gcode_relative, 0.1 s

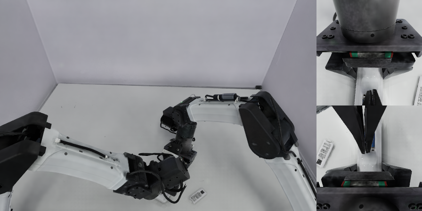R 240 -62 15, -42 19 -89, 49 87 -4, 50. L 204 -45 67, 63 -34 -69, -47 -88 1, 0. Camera -165 1 671, 76 0 -66, 1 -100 2

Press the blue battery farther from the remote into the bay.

T1 G91 G1 X0.0 Y0.0 Z0.0 A0.0 B0.0 C0.0 S39.7
T2 G91 G1 X0.0 Y-0.3 Z-0.4 A0.3 B-0.2 C0.0 S0.0
